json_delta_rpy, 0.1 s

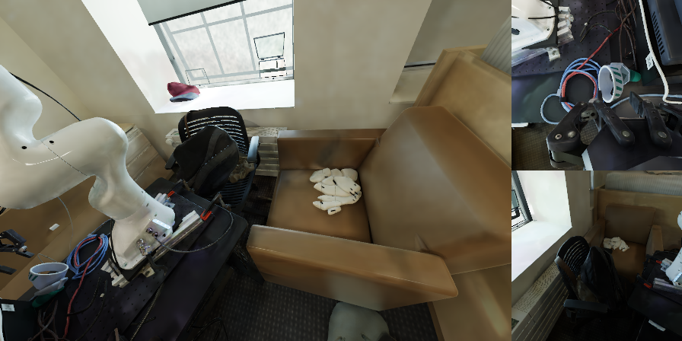R -314 254 104, 11 -53 -84, -99 5 -16, 51. Camera 15 -549 543, 52 48 -71, 52 -84 -18

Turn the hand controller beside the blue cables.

{"arm": {"position": {"x": -0.1, "y": 0.3, "z": -0.2}}}
